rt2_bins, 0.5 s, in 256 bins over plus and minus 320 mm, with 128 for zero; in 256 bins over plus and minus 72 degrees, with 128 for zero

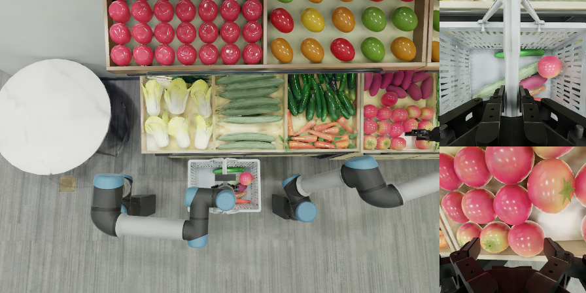R 394 -1038 358, 10 36 -93, -18 -91 -38, 85. L 145 -74 395, 18 0 -98, 0 -100 0, 17. Camera 162 -51 1651, 14 0 -99, 0 -100 0

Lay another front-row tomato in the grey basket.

0 123 122 126 129 129 125 0 128 128 128 128 128 128 255
